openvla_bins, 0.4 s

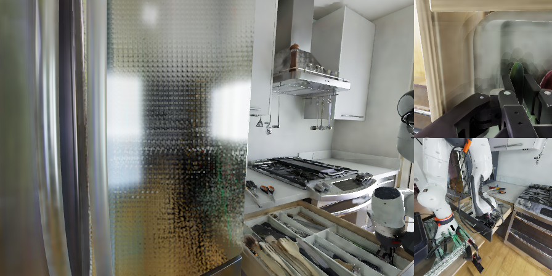R 777 525 709, 28 93 24, -87 35 -34, 16. Camera 429, 3 -100 -9

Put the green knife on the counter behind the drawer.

124 110 121 128 128 128 0
